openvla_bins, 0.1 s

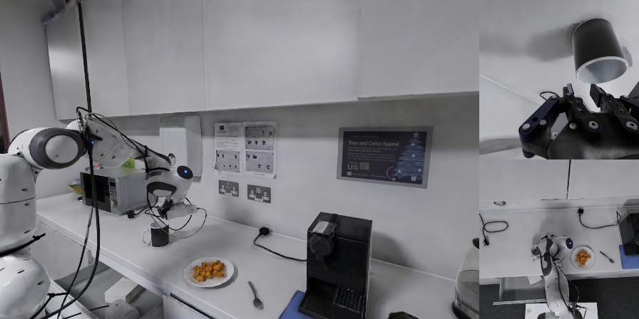R -354 274 1155, -40 67 63, -80 8 -59, 36. Camera 562, -1 -99 -14

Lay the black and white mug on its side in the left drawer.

128 128 128 128 128 128 102
